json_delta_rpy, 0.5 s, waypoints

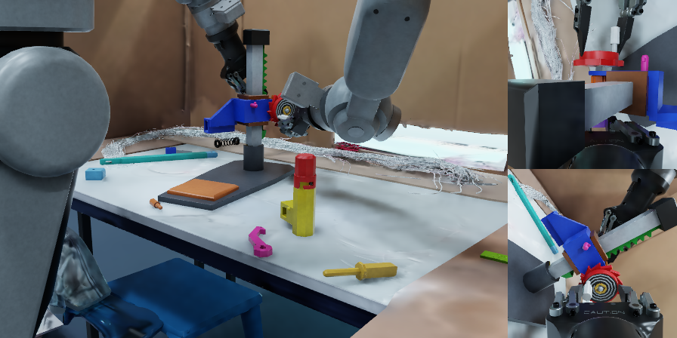R 534 -15 137, 50 86 -13, 47 -14 87, 56. L 566 78 133, 50 -15 -86, -82 24 -52, 20. Camera -270 -672 272, 71 66 -24, 68 -73 1

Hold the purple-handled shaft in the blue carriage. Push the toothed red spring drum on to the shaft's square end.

{"right": {"position": {"x": 2.1, "y": 6.6, "z": -0.4}, "grip": 0.20}, "left": {"position": {"x": 0.1, "y": 0.5, "z": -0.1}, "grip": 0.00}}
